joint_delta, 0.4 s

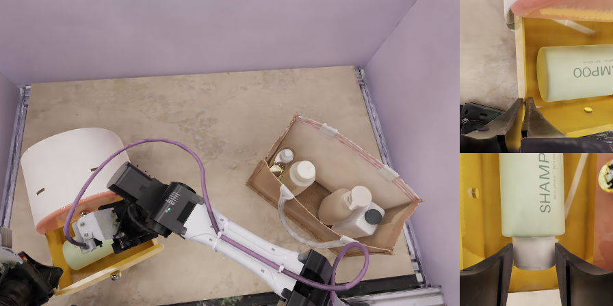R joints 59 128 121 -50 -33 -49, 221 193 159, -23 67 -70, 90 42 11, 47. L joints 34 35 49 -72 17 1, 130 333 174, 58 5 -81, 40 -89 23, 5. Camera 139 2 852, 35 -6 -93, -2 -100 5

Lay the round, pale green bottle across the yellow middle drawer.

R509493462499518501512 L491489493499487495495
